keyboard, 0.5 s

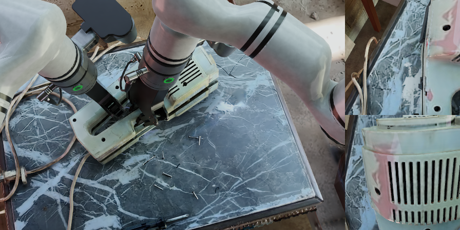R -54 718 294, -25 97 -3, 55 11 -83, 16. L -105 740 325, 17 97 16, 67 1 -75, 41. Camera 790, 0 93 38, 100 0 0

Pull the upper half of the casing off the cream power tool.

R> x16 L> r6 s1 x26
